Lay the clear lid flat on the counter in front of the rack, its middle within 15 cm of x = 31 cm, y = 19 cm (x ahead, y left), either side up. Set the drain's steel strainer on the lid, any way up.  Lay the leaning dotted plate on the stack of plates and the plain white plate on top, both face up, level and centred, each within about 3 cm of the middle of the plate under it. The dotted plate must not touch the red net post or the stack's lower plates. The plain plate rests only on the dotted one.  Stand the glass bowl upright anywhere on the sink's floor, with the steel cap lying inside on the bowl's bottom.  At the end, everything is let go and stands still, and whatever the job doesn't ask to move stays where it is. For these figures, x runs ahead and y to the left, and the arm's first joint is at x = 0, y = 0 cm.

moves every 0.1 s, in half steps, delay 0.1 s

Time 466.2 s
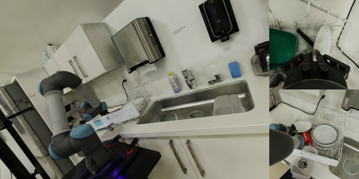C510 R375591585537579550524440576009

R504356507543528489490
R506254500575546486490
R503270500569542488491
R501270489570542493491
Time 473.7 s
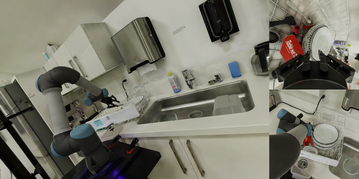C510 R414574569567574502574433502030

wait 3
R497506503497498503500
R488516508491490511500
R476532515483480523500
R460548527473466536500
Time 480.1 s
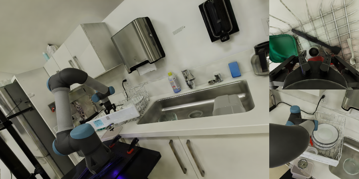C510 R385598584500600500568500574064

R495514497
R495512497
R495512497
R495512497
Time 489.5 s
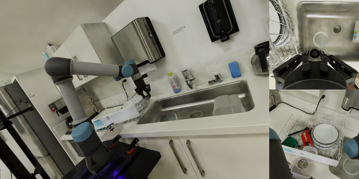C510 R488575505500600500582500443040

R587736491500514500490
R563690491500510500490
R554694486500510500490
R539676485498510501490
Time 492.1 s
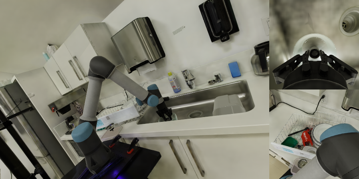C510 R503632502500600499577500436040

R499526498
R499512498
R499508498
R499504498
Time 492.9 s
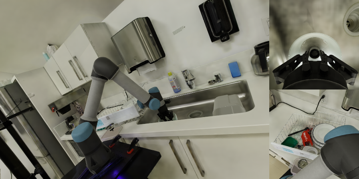C510 R503638502500600499577499436040

R499496498501500502514
R499492498501500502514
R499492498500500500512
R499492498
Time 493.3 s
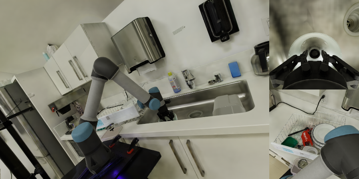C510 R503638502500600500577500436054

R499492498
R499492498
R500492500
R500492500
R500494500
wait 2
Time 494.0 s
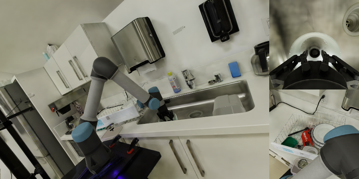C510 R503637502500600500577500436053

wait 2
R503474500
R504412502
R503350500
R500334500
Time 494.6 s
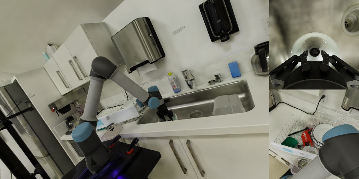C510 R503633502500600500577500436053

R500364500
R500408500
R500448500
R501474502
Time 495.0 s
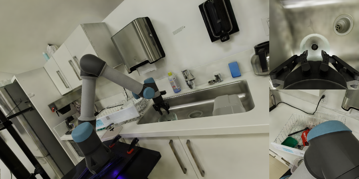C510 R503617502500600500577500436053

R503488500
R503494500
hold
hold
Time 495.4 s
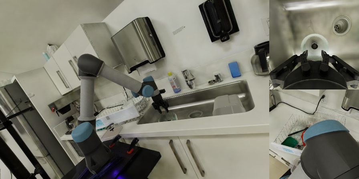C510 R503614502500600500577500436053

R501504502
R500504500
R500506500
R500506500
R500506500
R499504498
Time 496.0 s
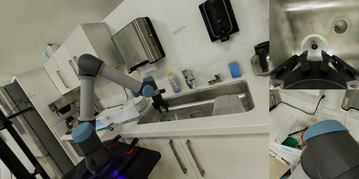C510 R503614502500600500577500436053

hold
hold
hold
hold
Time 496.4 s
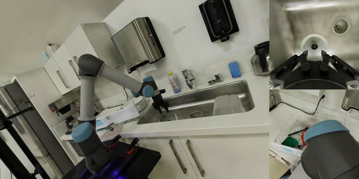C510 R503614502500600500577500436053

hold
hold
hold
hold
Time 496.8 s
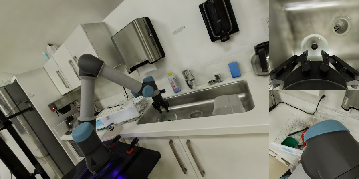C510 R503614502500600500577500436053

hold
hold
hold
hold
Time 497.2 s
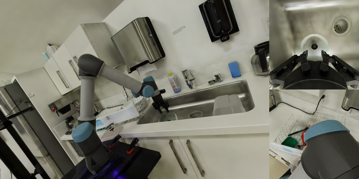C510 R503614502500600500577500436053

hold
hold
hold
hold
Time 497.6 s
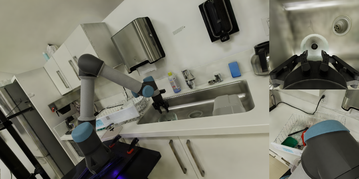C510 R503614502500600500577500436053

done
